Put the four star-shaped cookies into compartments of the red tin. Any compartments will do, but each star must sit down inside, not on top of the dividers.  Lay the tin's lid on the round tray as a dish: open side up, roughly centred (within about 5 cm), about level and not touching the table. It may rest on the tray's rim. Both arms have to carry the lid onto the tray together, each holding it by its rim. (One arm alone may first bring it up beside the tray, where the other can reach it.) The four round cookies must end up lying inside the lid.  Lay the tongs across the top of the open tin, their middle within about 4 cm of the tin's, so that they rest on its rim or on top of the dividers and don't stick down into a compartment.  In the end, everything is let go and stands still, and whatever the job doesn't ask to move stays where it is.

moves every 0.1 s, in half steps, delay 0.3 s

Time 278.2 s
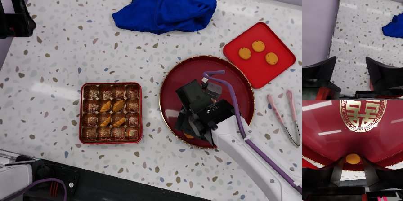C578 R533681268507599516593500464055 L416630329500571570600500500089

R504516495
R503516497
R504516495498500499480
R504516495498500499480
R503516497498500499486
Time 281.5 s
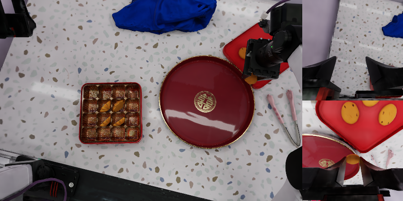C578 R582670311506598519599497486041 L416630329500571570600500500089

R531502528500490506490
R522496523502492507490
R512498514502494507490
R504498507502494507490
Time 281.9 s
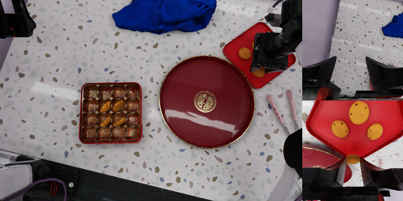C578 R589674317505598518599497490041 L416630329500571570600500500089

R502500507503494505490
R502504509503496505490
R503508509505496506490
R503512509505496506490
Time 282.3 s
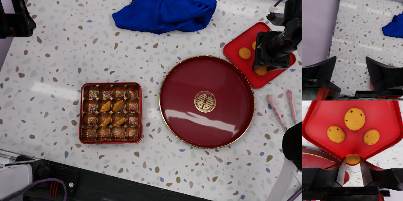C578 R591676318505598518600497491041 L416630329500571570600500500089

R503512509505496506490
R503506509505496506490
R503502509505498506490
R502500507503498505490
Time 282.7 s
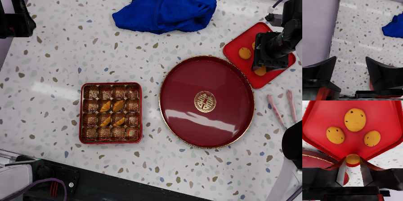C578 R591678318505598518600497492041 L416630329500571570600500500089

R503500505502498507490
R503500505502496507490
R501498504503496505490
R501496504503498505490
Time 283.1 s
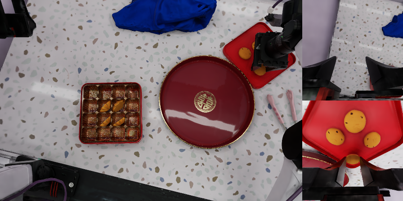C578 R591678318505598518600497492041 L416630329500571570600500500089

R500494506
R498494506
R498494506
R500494506
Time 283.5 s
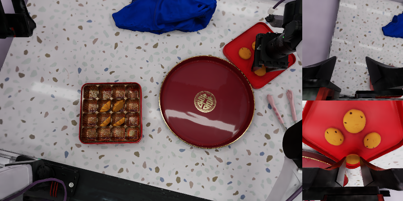C578 R591679318502598518600499492041 L416630329500571570600500500089

R501494504
R501496504
hold
hold
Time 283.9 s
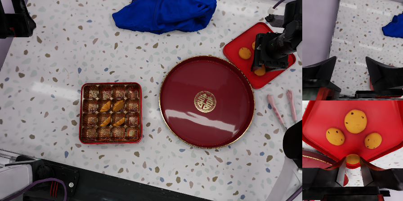C578 R591678319501598519600500493041 L416630329500571570600500500089

R498508506501502498490
R497518510501506498490
R497518510
R498512508
R498502506502504499514
R498496506502504499510
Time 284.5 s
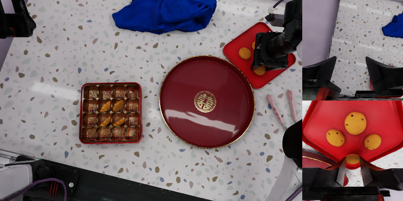C578 R591680319501598519600500492041 L416630329500571570600500500089

R501496504502504499508
R499496502
R499496502
R499496502
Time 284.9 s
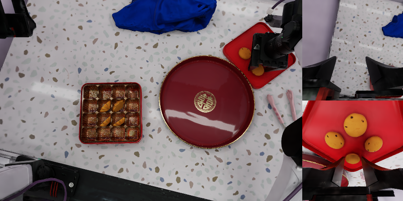C578 R591681320501598519600500492051 L416630329500571570600500500089

hold
R500478500
R500458500
R501446498506508495500
